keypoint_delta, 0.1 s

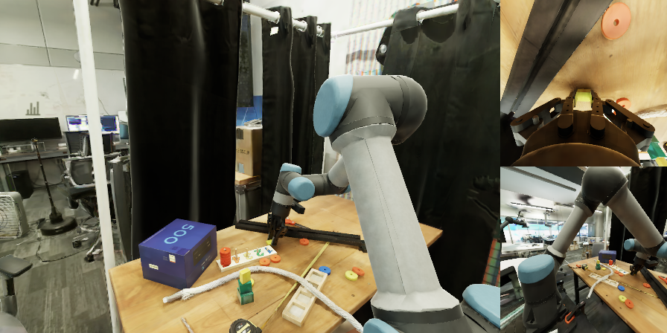R 80 518 863, -25 96 -9, 35 0 -94, 27. Camera 541, 0 25 97, 100 2 0

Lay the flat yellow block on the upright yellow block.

R500482500503501493498501507
